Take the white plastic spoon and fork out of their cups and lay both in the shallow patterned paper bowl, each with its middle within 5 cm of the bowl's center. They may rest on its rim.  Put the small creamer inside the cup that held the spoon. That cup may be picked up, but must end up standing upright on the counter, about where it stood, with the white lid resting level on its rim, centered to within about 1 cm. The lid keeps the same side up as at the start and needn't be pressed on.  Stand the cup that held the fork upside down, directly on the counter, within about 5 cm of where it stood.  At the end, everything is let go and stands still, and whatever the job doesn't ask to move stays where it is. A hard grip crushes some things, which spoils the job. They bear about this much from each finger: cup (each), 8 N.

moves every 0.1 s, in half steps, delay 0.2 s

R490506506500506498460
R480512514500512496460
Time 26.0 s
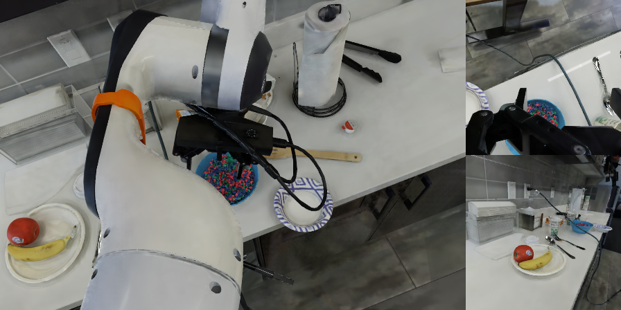C560 R470653324477592469403479508087e471583228

R449530535502528492460
R421544555504544488460
R391562574504560484469
R373572584504570482479
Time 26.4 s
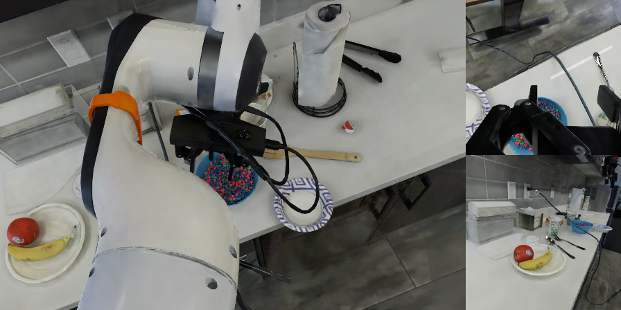C560 R466656327478593472403482518058e470583229

R365578590504576480488
R363578592504578480500
R365578592504580482500
R365576594504580482500
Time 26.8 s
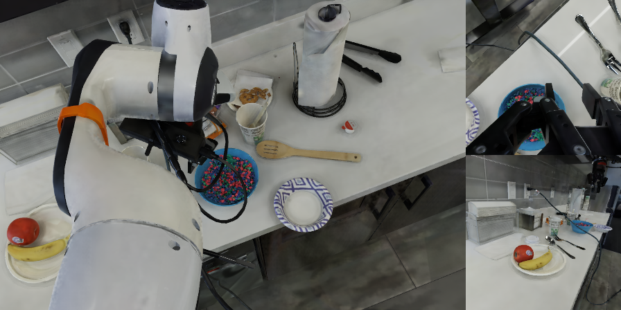C560 R447667340480596482414492550036e467584234

R367576594504582482500
R369576598504582480500
R372572604504580478500
R374572610504578476500
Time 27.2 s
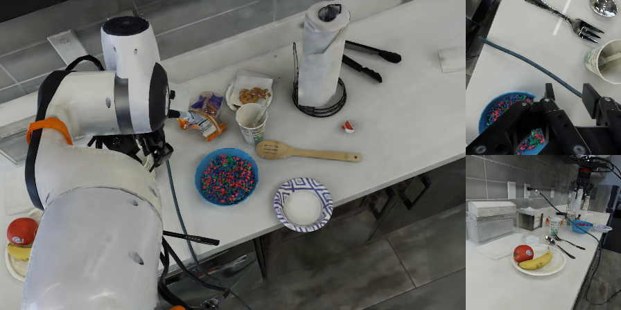C560 R427679351484598491441498580036e461587243

R378568610506576478500
R382566610506572478500
R399556598504562482500
R413546589504554484500
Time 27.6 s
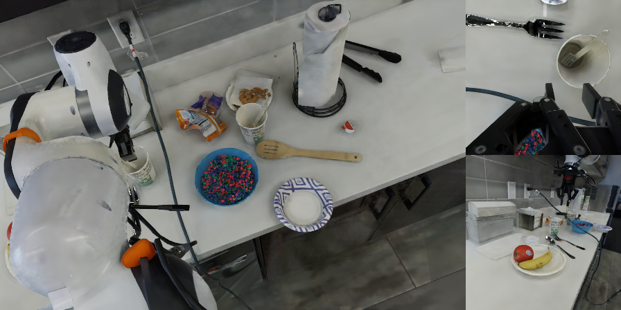C560 R408690363493600497475501597036e453593255

R441532573504540488500
R461518559504528490500
R483504540502518492500
R494494528502510494500
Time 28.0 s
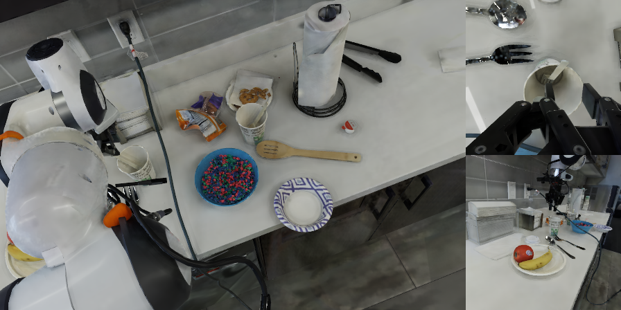C560 R396698372498600500498500600036e446601265

R500490518500506496500
R502490512
R502492510
R500494508
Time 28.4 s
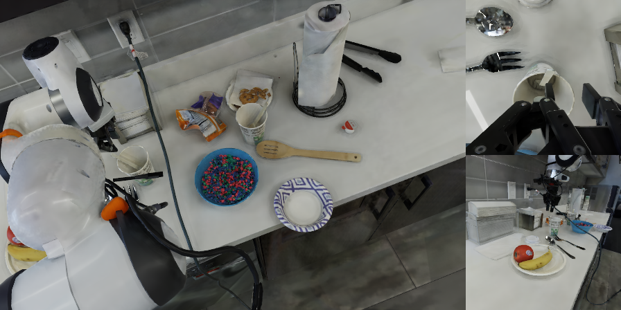C560 R396698374498600500500500600036e444603267

R498496508
R498498506
hold
hold
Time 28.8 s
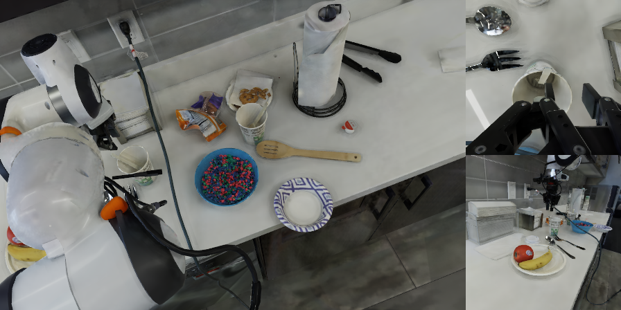C560 R396697375500600500502500600036e444603268

hold
hold
hold
hold
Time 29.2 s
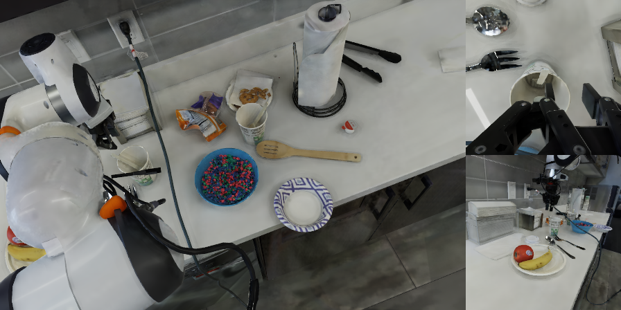C560 R396697375500600500502500600036e444603268

hold
R500502494500502506500
R498504490500502514500
R492512478503508534500
R488520468503510552500
R491526458503510558500
R499524452505510554500
R499522456505506538500
R495522462506504524500
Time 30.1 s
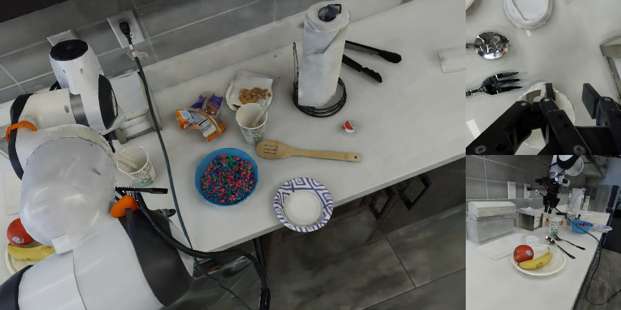C560 R393703374474596501509502600036e448601267

R490520468506500514500
R488518476504500508500
R494510480504500508500
R498502486504500506500
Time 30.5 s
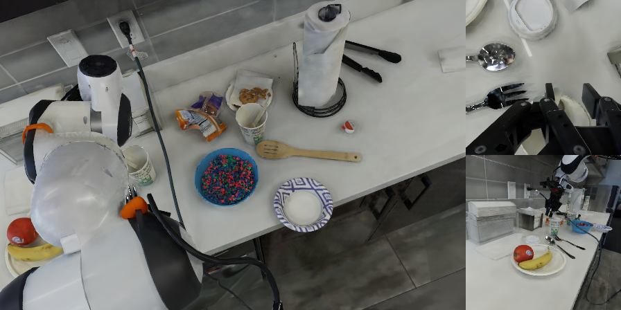C560 R391706371469595501509502600036e450600266

R500500490504500506500
R502498490504500506500
R502498490504500506464
R502498490504500506464
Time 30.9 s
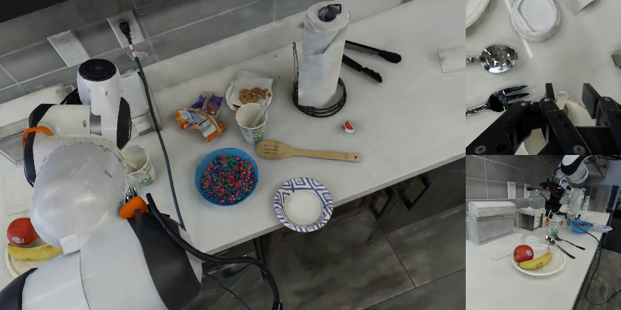C560 R391707371469595501509502600036e450600266

R502498488504500506467
R504494490502500504476
R504494492502500502485
R502494494500500500491
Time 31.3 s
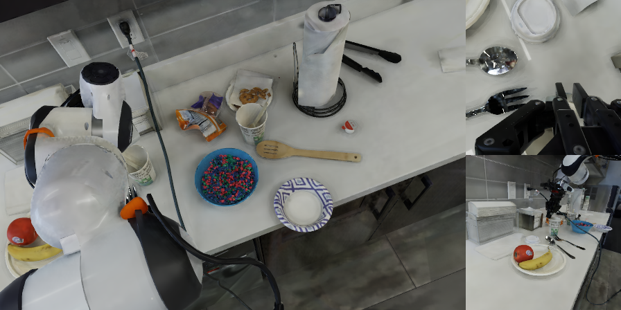C560 R391707370467594503509500600010e450599265

R500496498500500500491
R498500500500500500491
hold
R500504504
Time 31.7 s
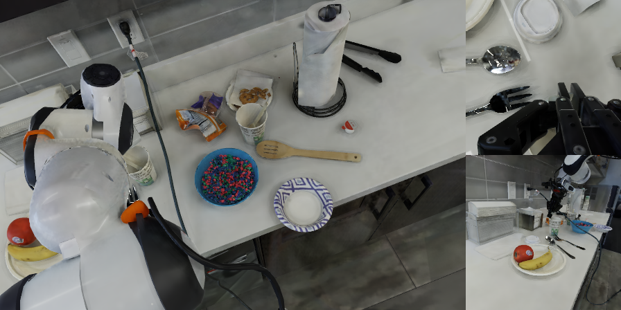C560 R391706369466594503509500600010e451598264

R500502504
R500502504
R498502504
R498502504
R498502504
R498502504
R498502504
R498502504
R498502504
R498502504
R498502504
R498502504
R498502504
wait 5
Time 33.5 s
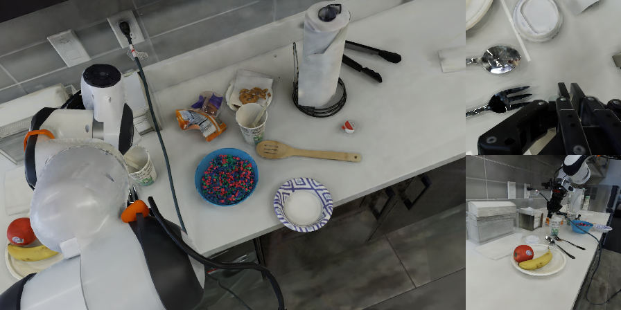C560 R391707370466594503509500600010e451598264

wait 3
R498482498
R494464498
R488420498
R486384492
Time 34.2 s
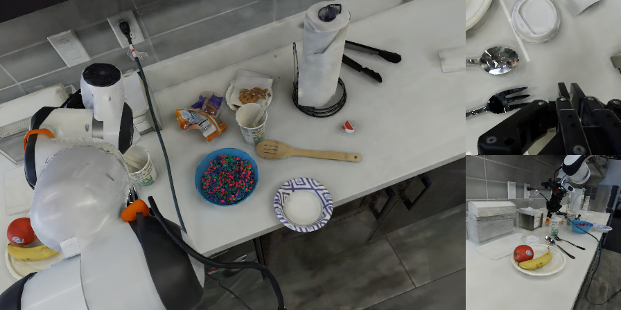C560 R391706371466594504509499600010e451598264

R486354488
R490340486
R500352484498502494491
R508372486498502492491
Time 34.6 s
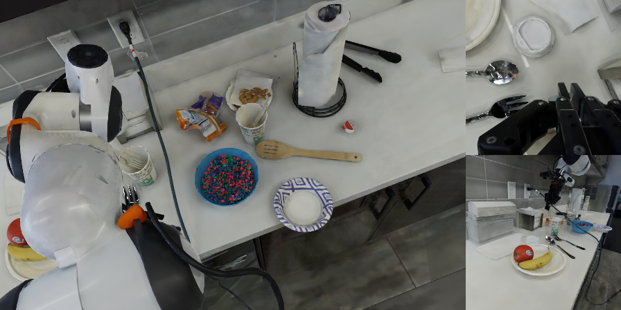C560 R386685372463593504508499600010e451596261

R536398477498500488491
R560418473498498482491
R605454456500494474491
R643464448504490468491
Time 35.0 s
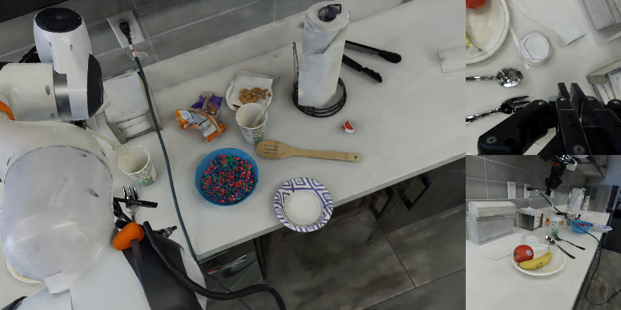C560 R387673370465594503506500600010e453593257

R673480435507486466491
R687494423509482466491
R693516411507482466491
R688548397505480464491
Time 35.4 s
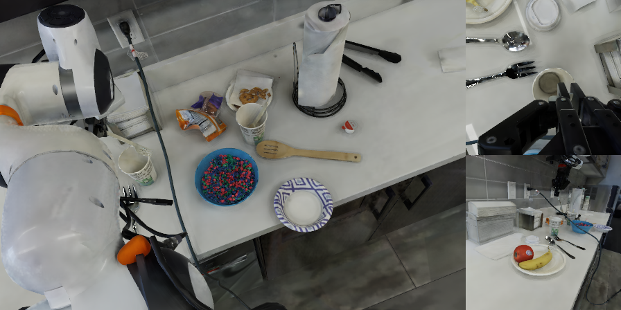C560 R405673367479598503500497600010e456590251

R682572395503480464491
R677582399505478464491
R675582401507478464491
R675580403507476466491
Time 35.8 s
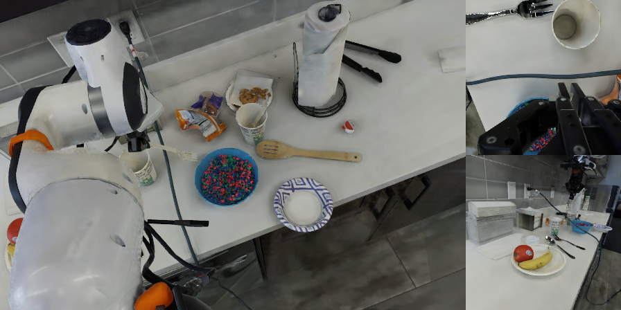C560 R435682355498600503490497599010e462586240

R673576403507476466491
R671574403508476468491
R669574405508476468491
R665576406508476468491
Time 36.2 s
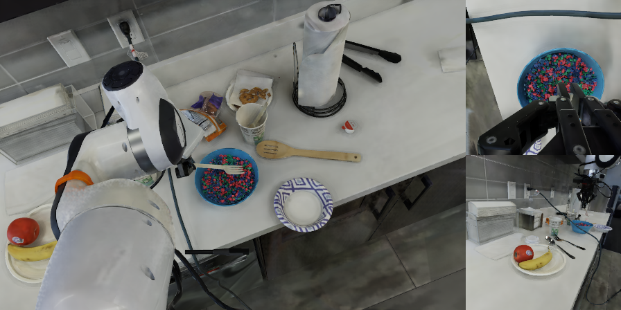C560 R457693347513599505481497598010e466584234

R657578408508476470491
R647580412508476470491
R623578420508478476491
R601574430506482480491
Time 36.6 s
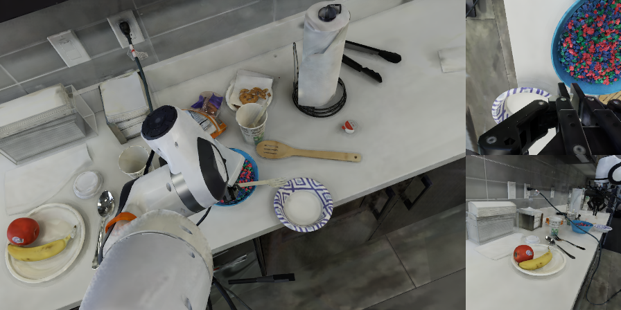C560 R482705338528595510471499596010e469583229

R563560445506488486491
R535548461504492492491
R512532476504496496491
R502520484
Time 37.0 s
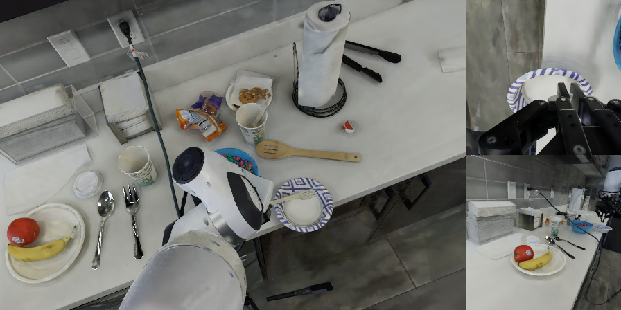C560 R495714330536592513464500593010e470583228

R500512488
R500508488
R500508488
R500508488
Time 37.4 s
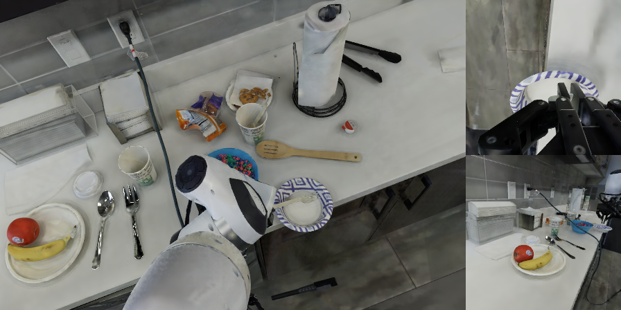C560 R496716330536592514463500593010e470583229

R500504490
R500500494
R500496496
R500494498
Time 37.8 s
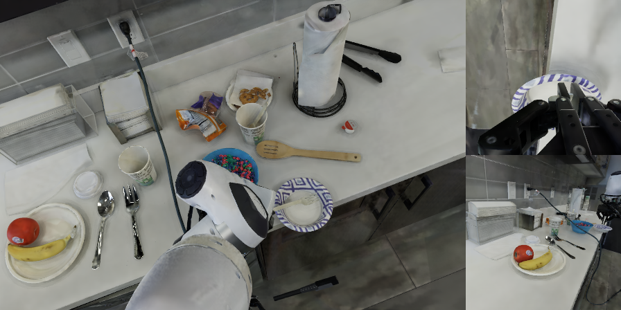C560 R496717329536592515463500593010e470583229

R500494500
R500494500
R500496498
hold
hold
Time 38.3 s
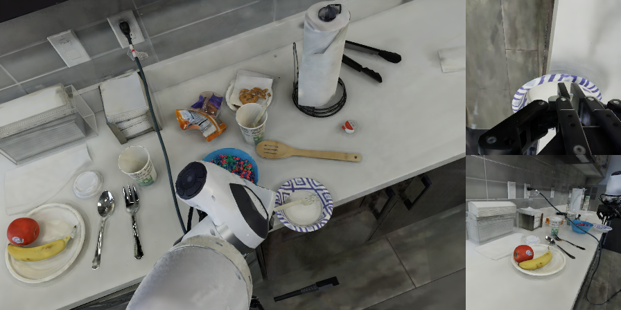C560 R496717329536592515463499593010e470583229

hold
hold
hold
hold
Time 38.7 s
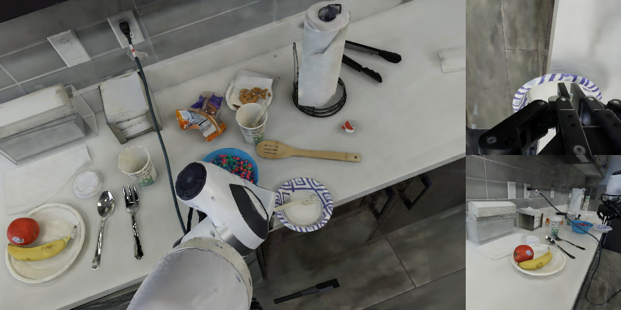C560 R496717328536592515463499593010e470583228

R500512498
R498524498
R498538496
R496548498
R496550502
R496550506
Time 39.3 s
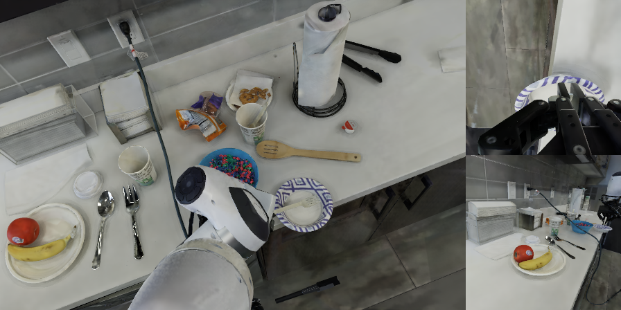C560 R496719327537592516463499593010e470583229

R498538510
R498526510
R500518512498500502527
R500512514498500500527
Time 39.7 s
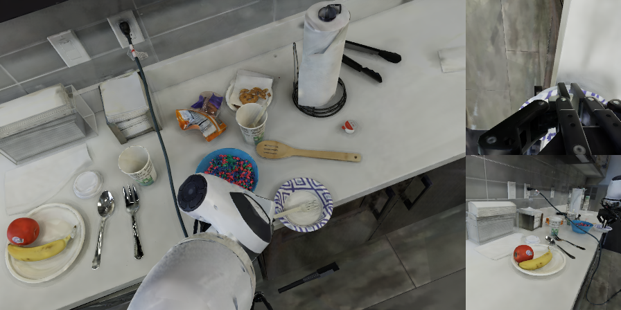C560 R495724326537592515463499593010e471584233

R500510514498500500526
R500510514498500500517
R500510514498500500508
R500508512
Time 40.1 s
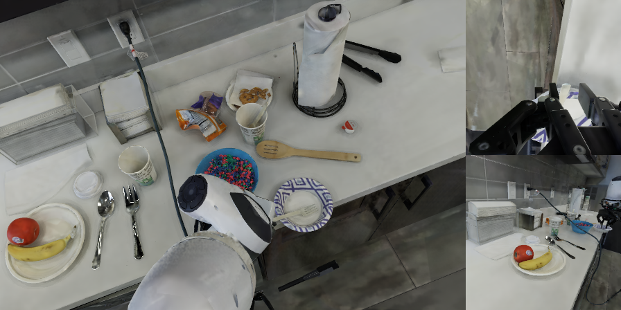C560 R495724326537592515463500593037e471584234

R500506510
R500504506
hold
hold
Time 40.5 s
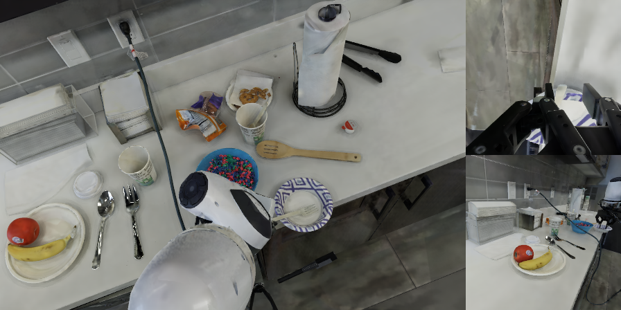C560 R495725328537592514462501593037e471584236

R498496496
R498496496
R498480496
R498462496
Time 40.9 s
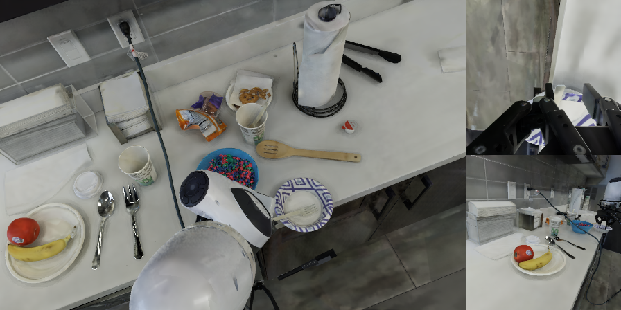C560 R495726328537592514463500593037e470585236

R498430512
R502402526
R503388564
R499386596498496498500
